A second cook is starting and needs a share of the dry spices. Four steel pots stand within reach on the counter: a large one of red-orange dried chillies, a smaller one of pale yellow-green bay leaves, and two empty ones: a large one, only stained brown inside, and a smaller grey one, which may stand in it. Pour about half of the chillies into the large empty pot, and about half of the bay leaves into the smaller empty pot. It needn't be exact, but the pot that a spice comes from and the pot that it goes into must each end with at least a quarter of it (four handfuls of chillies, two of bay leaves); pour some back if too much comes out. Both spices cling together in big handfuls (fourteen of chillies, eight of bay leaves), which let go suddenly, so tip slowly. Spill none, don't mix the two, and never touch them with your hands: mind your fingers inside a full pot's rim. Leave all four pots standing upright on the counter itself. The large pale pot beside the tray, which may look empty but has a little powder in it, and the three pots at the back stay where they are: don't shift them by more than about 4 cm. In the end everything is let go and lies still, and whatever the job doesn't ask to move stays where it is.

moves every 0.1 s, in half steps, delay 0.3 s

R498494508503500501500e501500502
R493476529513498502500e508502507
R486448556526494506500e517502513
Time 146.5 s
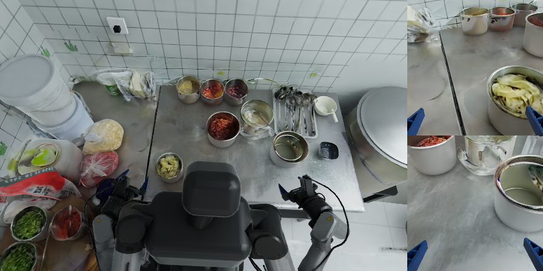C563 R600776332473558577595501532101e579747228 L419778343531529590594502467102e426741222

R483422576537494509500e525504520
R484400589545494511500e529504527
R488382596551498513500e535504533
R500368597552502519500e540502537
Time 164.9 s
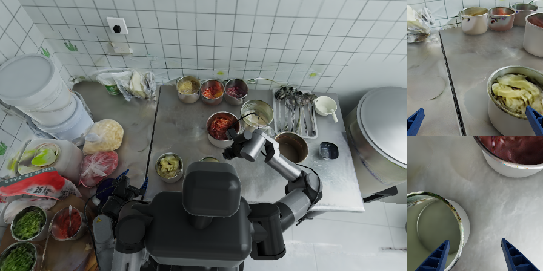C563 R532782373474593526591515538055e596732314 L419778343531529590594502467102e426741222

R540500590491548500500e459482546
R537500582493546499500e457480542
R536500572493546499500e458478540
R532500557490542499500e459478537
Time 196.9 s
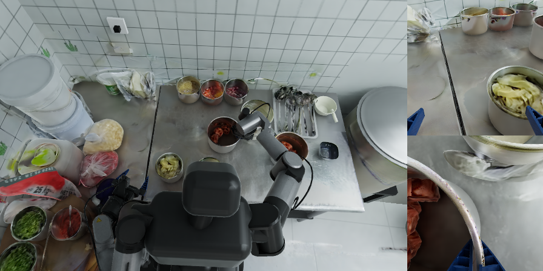C563 R549805404495597524592514463005e580726330 L419778343531529590594502467102e426741222

R499510498
R498512497
R500514496
R501516493
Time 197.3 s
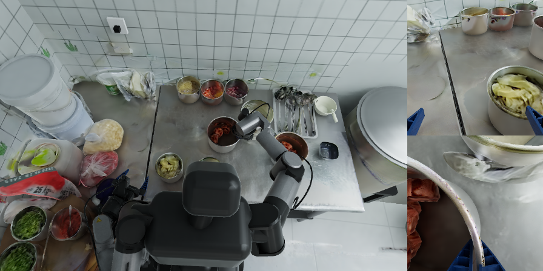C563 R549805405495597525592514463005e580726330 L419778343531529590594502467102e426741222

R500500500500500500496
R500500500
hold
hold
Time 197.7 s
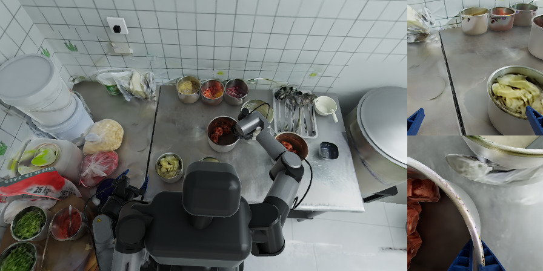C563 R549805405495597525592515463005e580726331 L419778343531529590594502467102e426741222

R501502497500500500515
R501502497500500500515
R502504496499500498511
R504506495
R504506495
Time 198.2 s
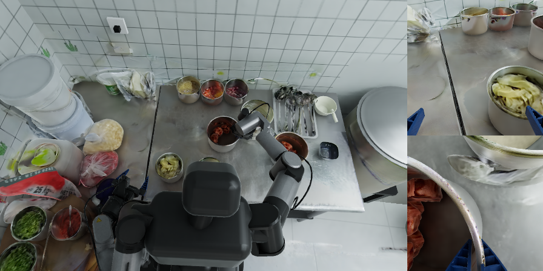C563 R548805406494596526592516463018e580726331 L419778343531529590594502467102e426741222

R501504497
hold
R502484495
R503464489
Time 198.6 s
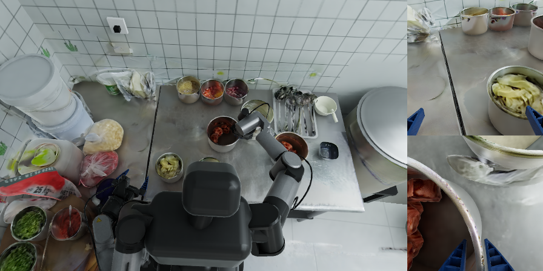C563 R549805405495597526592515463019e581725330 L419778343531529590594502467102e426741222

R504436486
R503420485
R505412484
R505410484
R504422486503500501537
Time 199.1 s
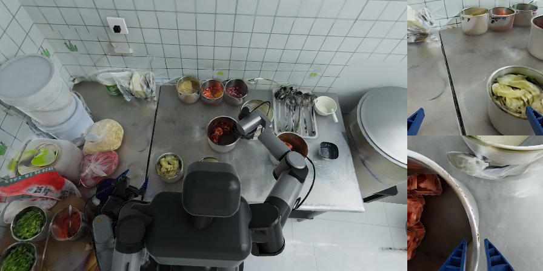C563 R549795402495597525592514463019e584722329 L419778343531529590594502467102e426741222

R501436490503500501537
R502466495501500502524
R501486502501500502505
hold
